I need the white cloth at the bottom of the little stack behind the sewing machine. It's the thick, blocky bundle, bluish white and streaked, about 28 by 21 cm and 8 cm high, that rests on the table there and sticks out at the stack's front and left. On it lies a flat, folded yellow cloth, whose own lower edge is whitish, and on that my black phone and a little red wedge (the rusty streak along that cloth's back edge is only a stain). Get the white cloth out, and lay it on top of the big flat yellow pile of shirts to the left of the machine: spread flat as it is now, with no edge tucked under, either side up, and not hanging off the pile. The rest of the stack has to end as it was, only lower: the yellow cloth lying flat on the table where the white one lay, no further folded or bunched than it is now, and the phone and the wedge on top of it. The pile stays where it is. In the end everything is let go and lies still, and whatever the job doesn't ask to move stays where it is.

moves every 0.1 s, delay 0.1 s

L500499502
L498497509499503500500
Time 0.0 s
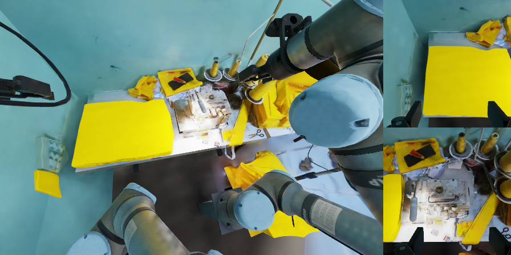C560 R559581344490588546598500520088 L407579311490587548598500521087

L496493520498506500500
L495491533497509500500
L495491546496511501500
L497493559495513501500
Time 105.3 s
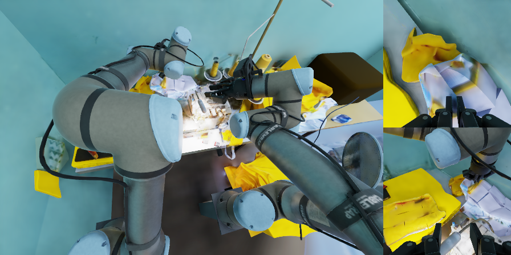C560 R527606356427556539547499588042 L472647419464588530543487590009

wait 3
L500494500500501503491
L501488501499502506491
L502484501499502509491
L503488501500502507491
L502488501500502507491
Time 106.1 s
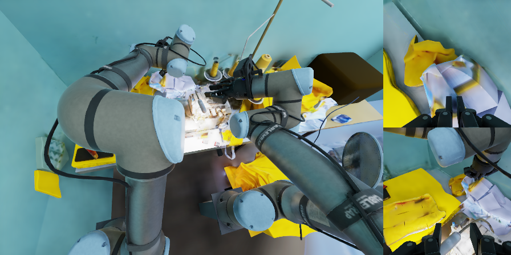C560 R527606356427556539547499588042 L472642420457585530545491589009

L503487501500502507491
L503483502499502508491
L502488501499502506491
L502488501499502506491
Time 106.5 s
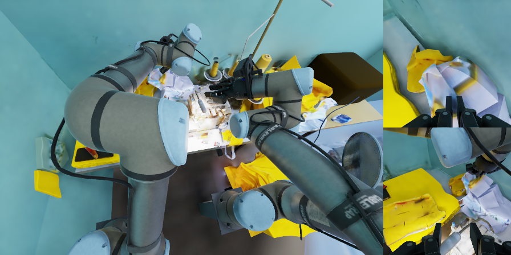C560 R527606356427556539547499588042 L472637421451582530548496588009

L502487500500502507491
L503483501500502508491
L502487501500501506491
L502488501500501505491
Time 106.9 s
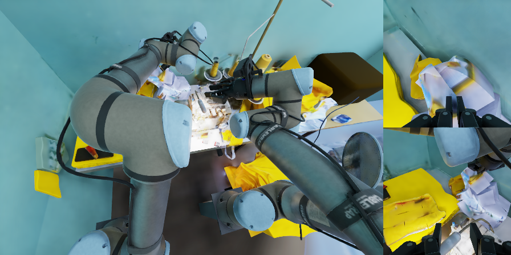C560 R527606356427556539547499588042 L473632421445577531549500587009

L502487501500502506491
L502483501500502507491
L502487500499502506491
L502487500499501505491
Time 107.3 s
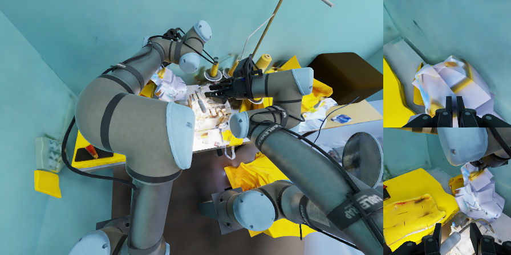C560 R527606356427556539547499588042 L473628421440573532551504586009

L502486500499502506491
L502483501500502507491
L502488501500502506491
L501487501500501504491
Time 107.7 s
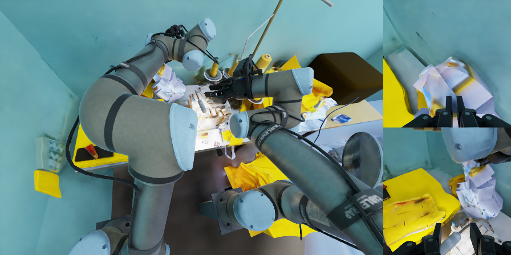C560 R527606356427556539547499588042 L473623422435568533552508585009

L500486500500501504491
L500482500500502505491
L500485500500502504491
L500484499500501503491
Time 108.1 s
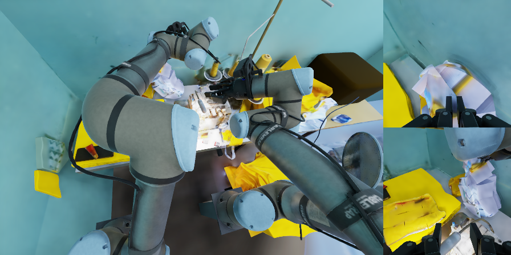C560 R527606356427556539547499588042 L473618422432565534553511584009

L499482499501501502491
L498479499501501503491
L499481499501502502491
L499483498500502503491
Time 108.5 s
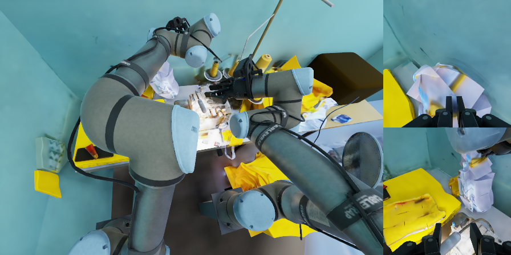C560 R527606356427556539547499588042 L472613422431563535553513584009

L499481498500502502491
L498480499500501503491
L498481499
L499488499
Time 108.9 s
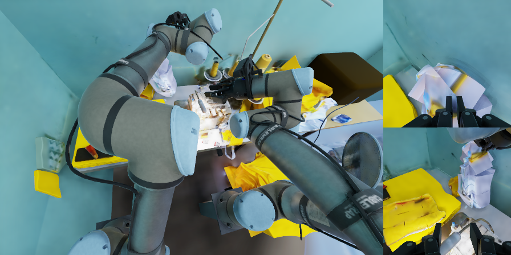C560 R527606356427556539547499588042 L471608422429561535554514583009

L500494499
L501496499
L501496499
L501496499
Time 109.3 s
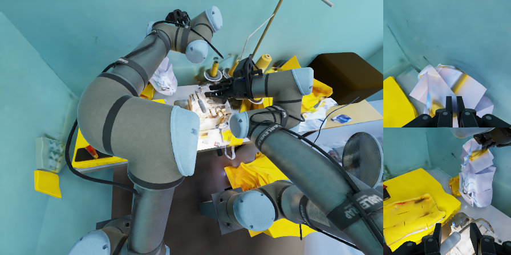C560 R527606356427556539547499588042 L471607422429561535554514583009

L501496499
L500497499
L500498500
hold
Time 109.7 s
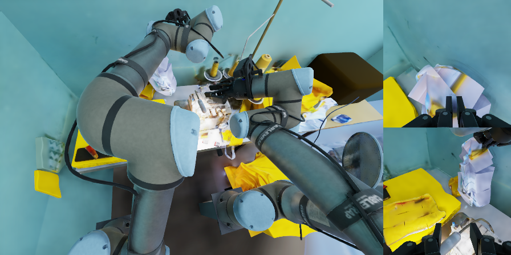C560 R527606356427556539547499588042 L471606422429561536554514583009

hold
hold
hold
hold
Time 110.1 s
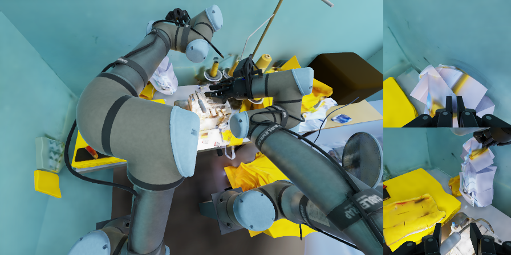C560 R527606356427556539547499588042 L471606422429561536554514583009

hold
hold
hold
hold
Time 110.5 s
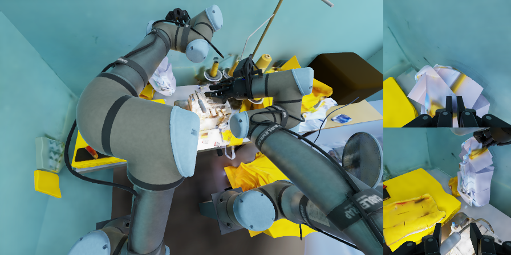C560 R527606356427556539547499588042 L471606422429561536554514583009

hold
hold
hold
hold
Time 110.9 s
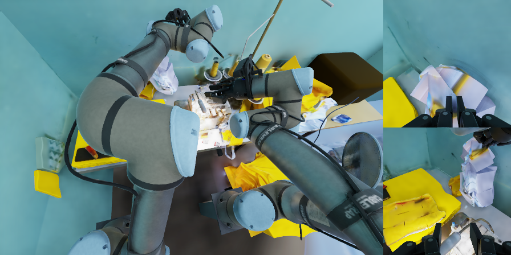C560 R527606356427556539547499588042 L471606422429561536554514583009

hold
hold
hold
hold
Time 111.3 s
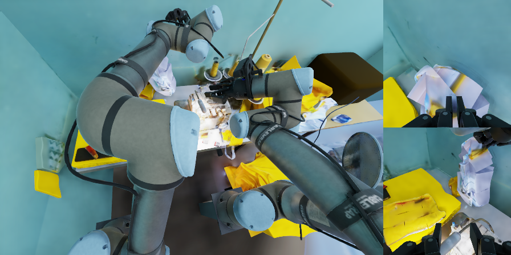C560 R527606356427556539547499588042 L471606422429561536554514583009

hold
hold
hold
hold
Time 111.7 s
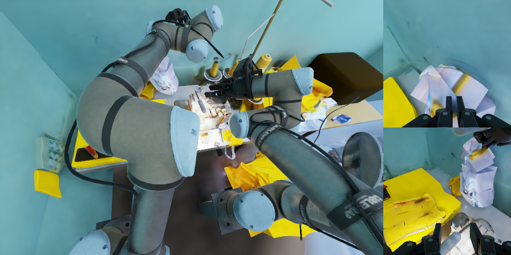C560 R527606356427556539547499588042 L471606422429561536554514583009

hold
hold
hold
hold
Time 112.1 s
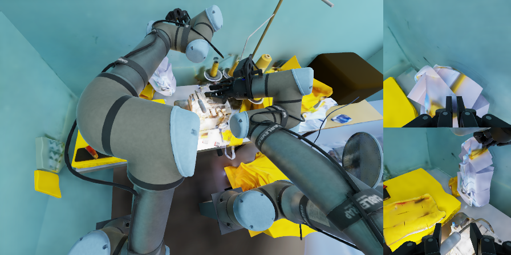C560 R527606356427556539547499588042 L471606422429561536554514583009

hold
hold
hold
hold
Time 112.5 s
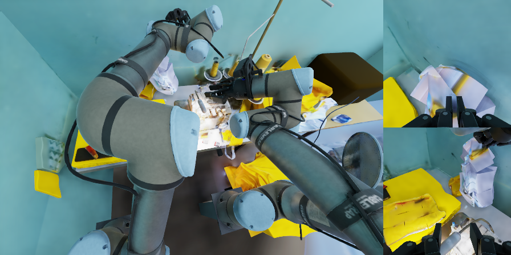C560 R527606356427556539547499588042 L471606422429561536554514583009

hold
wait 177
L501494498500501501491
L501489496
L501484494
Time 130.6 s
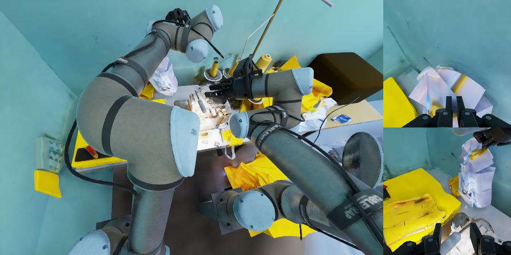C560 R527606356427556539547499588042 L471605421429560536555515582009

L501486494
L501485494
L501484494
L501481494
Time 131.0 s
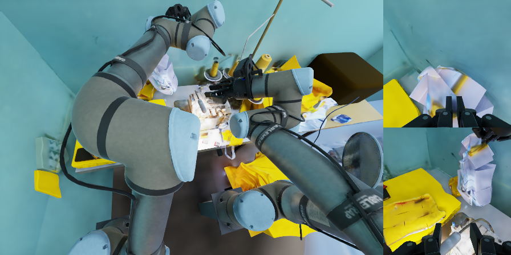C560 R527606356427556539547499588042 L471601419429560536555515582009

L501485495
L500486494
L498486492
L497485490
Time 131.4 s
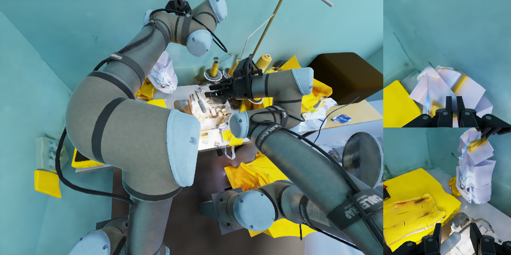C560 R527606356427556539547499588042 L471596417429560536555515582009

L498489492
L496491492
L494492490
L491490488
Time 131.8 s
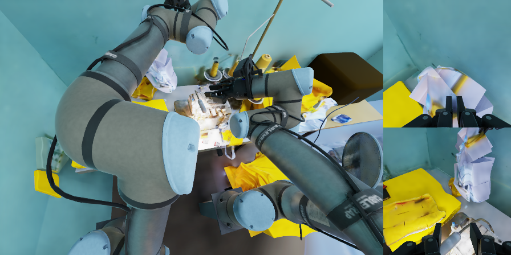C560 R527606356427556539547499588042 L470593414429560536555515582009

L491490488
L492492490
L492493490
L491494489
